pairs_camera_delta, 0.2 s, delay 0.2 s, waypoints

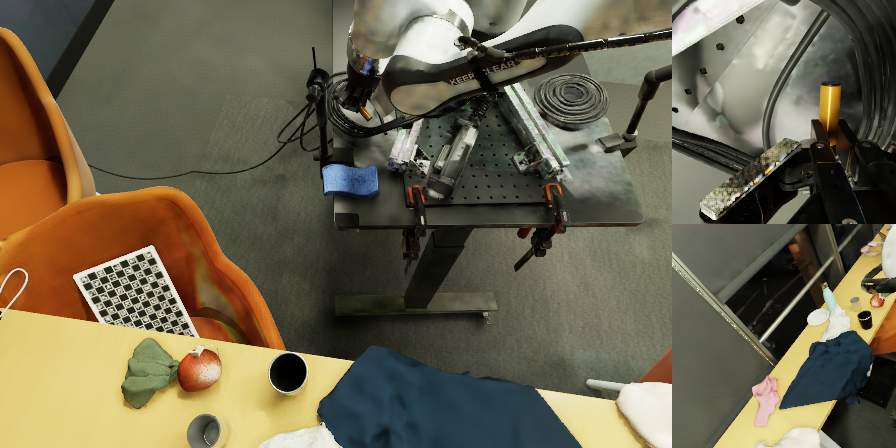R 47 -251 904, -8 24 97, -74 64 -22, 14. Camera 899, -1 -46 -89

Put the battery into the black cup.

position x=-30 y=+22 z=-45 rotation rx=+10.8 ry=-21.4 rz=-20.6 grip=-13
